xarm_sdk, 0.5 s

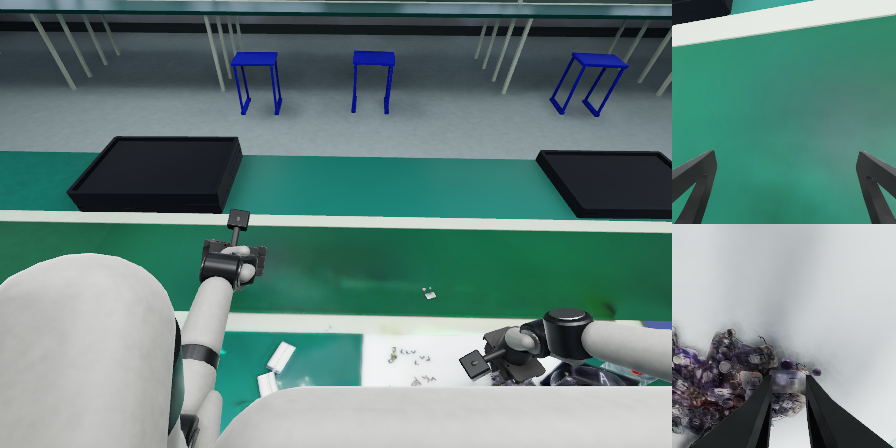R 328 -294 20, -10 -3 -99, 95 30 -11, 21. L 580 295 108, 71 16 -68, 1 -97 -23, 89. Base. Camera 63 59 741, 70 -1 -71, 0 -100 1
right.set_servo_cartesian([328.3, -294.0, 20.1, -174.0, 0.2, 107.3])
right.set_gripper_position(195)
left.set_servo_cartesian([580.1, 295.1, 108.3, -161.6, -44.2, -12.7])
left.set_gripper_position(844)
base.move(0.0, 0.0, 0.0)

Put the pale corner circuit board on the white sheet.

right.set_servo_cartesian([281.9, -266.1, 63.1, -178.1, -3.8, 104.4])
right.set_gripper_position(159)
left.set_servo_cartesian([580.1, 295.1, 108.2, -161.6, -44.2, -12.7])
